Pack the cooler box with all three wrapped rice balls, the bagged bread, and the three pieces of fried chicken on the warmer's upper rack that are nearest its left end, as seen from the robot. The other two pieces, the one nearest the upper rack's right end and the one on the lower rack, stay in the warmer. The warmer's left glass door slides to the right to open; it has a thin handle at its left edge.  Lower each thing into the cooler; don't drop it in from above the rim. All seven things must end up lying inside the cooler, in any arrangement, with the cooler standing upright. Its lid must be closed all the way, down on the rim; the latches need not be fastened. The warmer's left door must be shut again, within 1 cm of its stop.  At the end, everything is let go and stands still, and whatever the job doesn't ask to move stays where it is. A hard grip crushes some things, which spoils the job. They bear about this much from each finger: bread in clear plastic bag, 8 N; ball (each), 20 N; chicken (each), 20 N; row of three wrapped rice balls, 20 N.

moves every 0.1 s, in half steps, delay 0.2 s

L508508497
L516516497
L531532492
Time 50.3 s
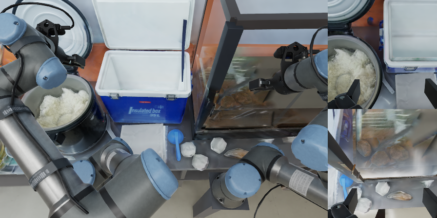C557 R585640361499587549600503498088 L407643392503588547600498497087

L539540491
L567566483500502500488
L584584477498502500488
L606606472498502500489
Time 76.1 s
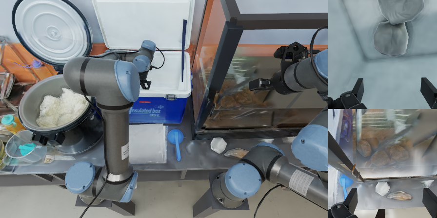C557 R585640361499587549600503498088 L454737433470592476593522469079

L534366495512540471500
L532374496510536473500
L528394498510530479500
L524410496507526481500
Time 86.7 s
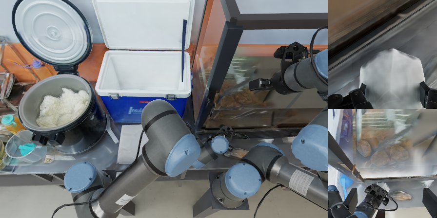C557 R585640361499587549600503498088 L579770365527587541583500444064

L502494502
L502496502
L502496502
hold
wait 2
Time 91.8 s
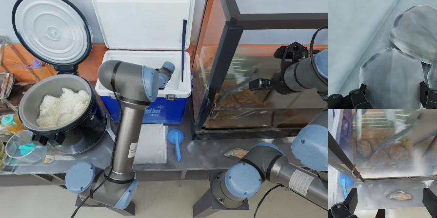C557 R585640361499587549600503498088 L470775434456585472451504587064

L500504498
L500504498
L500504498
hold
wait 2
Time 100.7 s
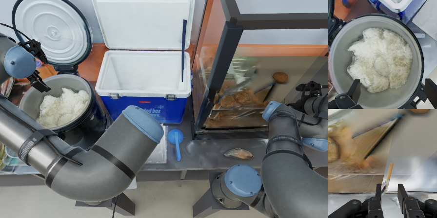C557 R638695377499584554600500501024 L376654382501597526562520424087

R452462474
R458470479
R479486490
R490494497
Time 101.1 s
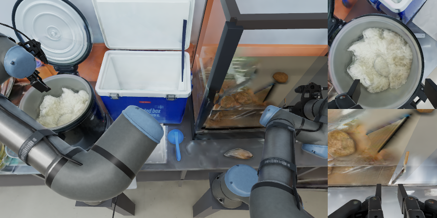C557 R630689370499584554600500501024 L376654382501597526562520424087

hold
hold
R488504503494510504500
R472508506490518507500
R445512512481536514500
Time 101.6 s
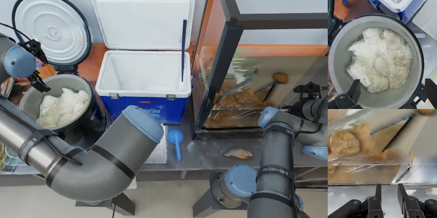C557 R628687369499584554600500501024 L376654382501597526562520424087

R429516516473548516500
R403522522464568523540
R390522527460578525540
R377526538460584525540
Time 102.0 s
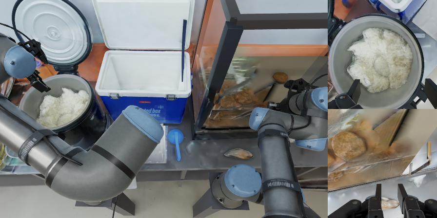C557 R618690371503591542597507477025 L376654382501597526562520424087

R375528548460586523540
R387530565467578519538
R400528576473574514526
R418526581482560505513
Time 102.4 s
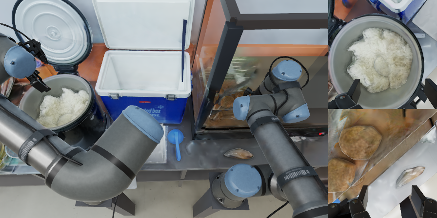C557 R597695378504599516571509430068 L376654382501597526562520424087

R430524580486554501500
R449518566492538499500
R462514555494530500500
R480506530498514500500
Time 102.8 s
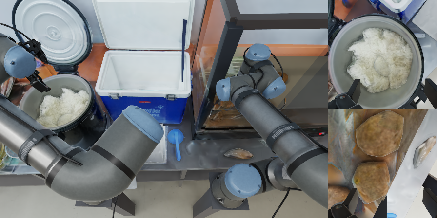C557 R582700392503600503539501408087 L376654382501597526562520424087

R491502515498506500500
hold
hold
hold
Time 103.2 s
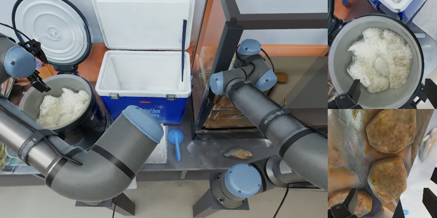C557 R578701397504600501530500405087 L376654382501597526562520424087

hold
R500522500
R498544500500498500500
R500562498
R500560498
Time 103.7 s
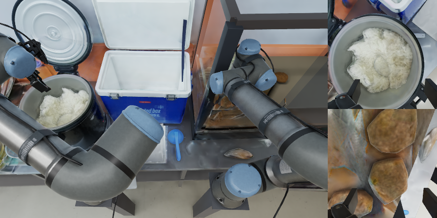C557 R578703397504600501531500405087 L376654382501597526562520424087

R500546498
R500534498
R500516500
R500508498
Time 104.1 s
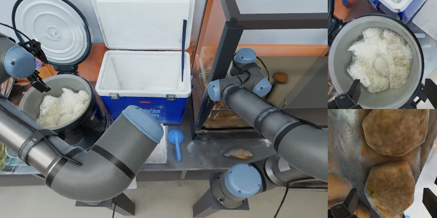C557 R578712397503600501531500405087 L376654382501597526562520424087

hold
hold
hold
R500502498500500500478
R500502498500500500478
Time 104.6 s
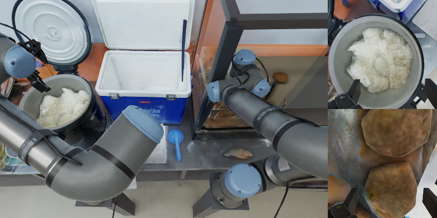C557 R578714397504600501531499405087 L376654382501597526562520424087

R500500500500500500479
R500498502502500500494
hold
hold
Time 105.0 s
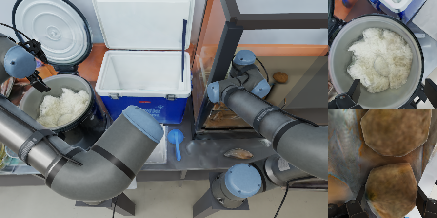C557 R578714397504600500531499405066 L376654382501597526562520424087

hold
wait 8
R500500500500500500507
R500500500500500500507
R500500500500500500507
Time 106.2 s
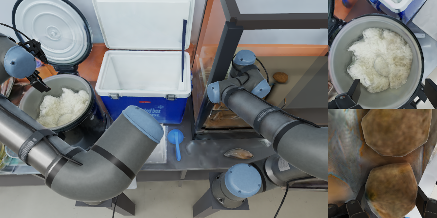C557 R578714397504600501531500405066 L376654382501597526562520424087

R500500500
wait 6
R500500500500500500492
R500500500500500500492
R500500500500500500493
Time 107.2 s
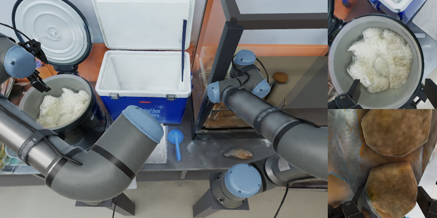C557 R578714397504600501531500405073 L376654382501597526562520424087

hold
R500500500
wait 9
R500500500500500500506
R500500500500500500506
R500500500500500500506
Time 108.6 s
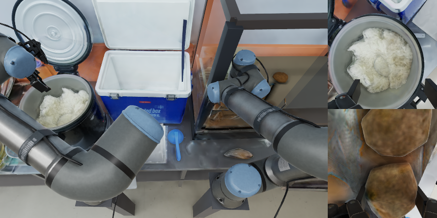C557 R578714397504600501531500405066 L376654382501597526562520424087

hold
hold
hold
R500500500
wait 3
R500500500500500500493
R500500500500500500493
R500500500500500500493
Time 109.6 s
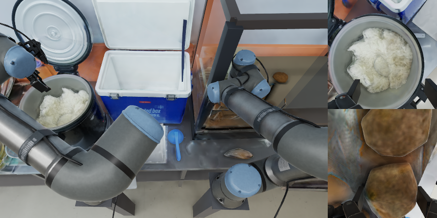C557 R578714397504600501531500405072 L376654382501597526562520424087

hold
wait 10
R500482500
R500464498
R500442500
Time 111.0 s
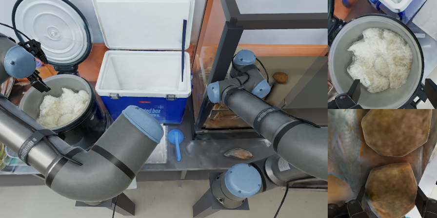C557 R578714397504600501531500405065 L376654382501597526562520424087

R498434502
R498440502
R498450502
R500474500
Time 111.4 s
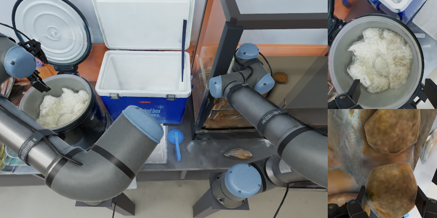C557 R578706396504600501531500405065 L376654382501597526562520424087

R498486502
hold
hold
hold
